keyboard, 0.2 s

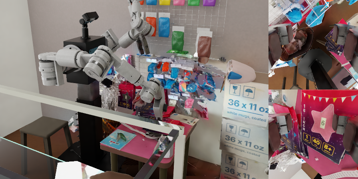R 196 812 1654, 18 78 59, -24 62 -75, 101. L 89 488 2235, 28 95 -11, 33 -20 -92, 102. Camera 886, 0 34 94, 100 0 0

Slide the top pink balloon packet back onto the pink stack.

R> a1 r3
